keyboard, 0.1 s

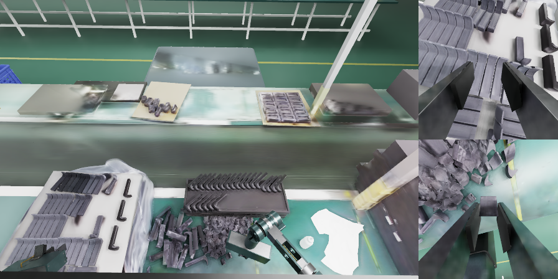R 145 896 182, 0 100 1, 94 0 -35, 20. L -551 824 179, -8 76 64, 98 -7 21, 34. Base. Camera 1003, 1 75 66, 100 -1 0

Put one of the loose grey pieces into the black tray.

R> s1 k1 x5 L> x1
